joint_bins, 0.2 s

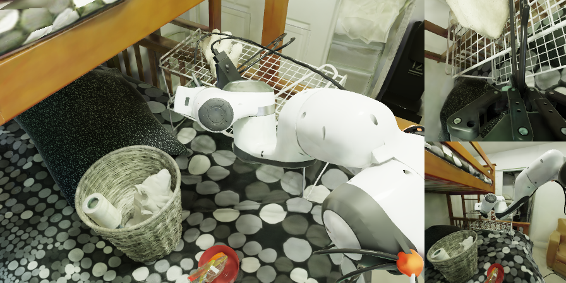R joints 29 34 -16 -87 -73 165 -30, 829 238 363, 85 -11 -51, -50 -47 -73, 7. Camera 3 396 1000, 70 -15 -70, -21 -98 0

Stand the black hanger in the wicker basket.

132 109 133 115 134 122 138 1
